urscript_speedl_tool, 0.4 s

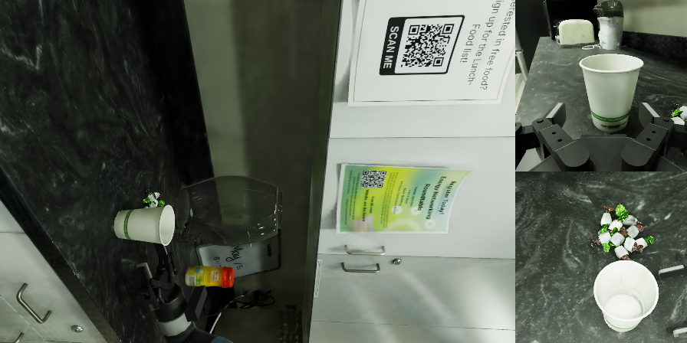R 683 302 -213, -25 21 95, 97 1 25, 85. Camera 369, 100 9 -4, 9 -100 0

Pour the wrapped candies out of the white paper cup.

speedl(in_tool([0.001, 0.001, 0.000, 0.00, 0.00, 0.00]), a=5)
rq_move(1)
